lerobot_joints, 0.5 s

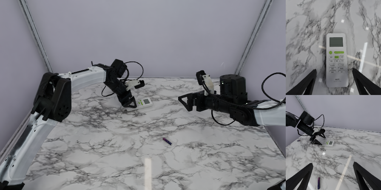R joints 25 82 40 17 -14 10, 365 -185 177, 70 59 -40, 54 -81 -25, 95. L joints -28 150 131 -47 23 36, 491 57 37, 16 -52 -84, -94 -33 3, 81. Camera -166 2 638, 76 0 -65, 1 -100 1
{"right_j1.pos": 25.4, "right_j2.pos": 81.6, "right_j3.pos": 40.2, "right_j4.pos": 16.7, "right_j5.pos": -14.1, "right_j6.pos": 9.7, "right_grip.pos": 100, "left_j1.pos": -28.1, "left_j2.pos": 149.6, "left_j3.pos": 131.1, "left_j4.pos": -47.1, "left_j5.pos": 22.7, "left_j6.pos": 36.3, "left_grip.pos": 86}

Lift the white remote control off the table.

{"right_j1.pos": 25.4, "right_j2.pos": 81.6, "right_j3.pos": 40.2, "right_j4.pos": 16.7, "right_j5.pos": -14.1, "right_j6.pos": 9.7, "right_grip.pos": 100, "left_j1.pos": -29.8, "left_j2.pos": 151.8, "left_j3.pos": 131.3, "left_j4.pos": -42.8, "left_j5.pos": 21.6, "left_j6.pos": 33.5, "left_grip.pos": 85}
